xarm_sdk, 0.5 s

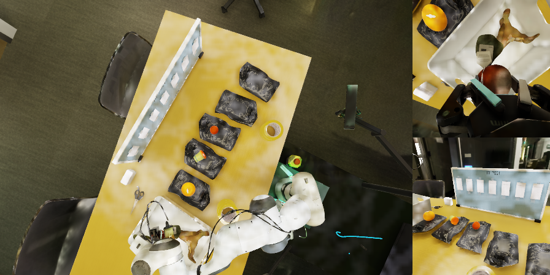R 540 487 230, -2 3 -100, -63 77 4, 71. Camera 529 31 1432, 3 -6 -100, -89 -46 0
arm.set_servo_cartesian([539.6, 487.5, 230.2, 177.9, 0.4, -140.7])
arm.set_gripper_position(693)

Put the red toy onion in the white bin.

arm.set_servo_cartesian([543.8, 489.0, 225.8, 179.6, -0.2, -142.3])
arm.set_gripper_position(301)
